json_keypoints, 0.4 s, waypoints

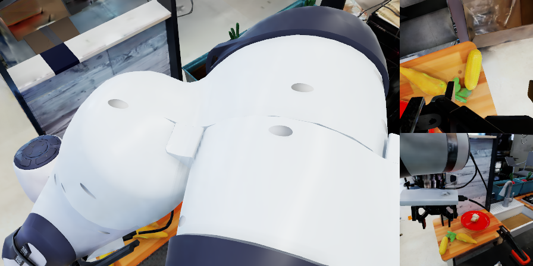R 486 323 258, -5 7 -100, 26 96 5, 88. Camera 154 282 1038, 45 -34 -83, -61 -80 0
{"arm": {"points": [492.8, 314.7, 377.5, 471.9, 270.6, 255.2, 500.7, 375.0, 260.7]}}

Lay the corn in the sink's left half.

{"arm": {"points": [495.0, 312.7, 299.9, 481.0, 259.5, 180.3, 515.5, 362.2, 179.6]}}
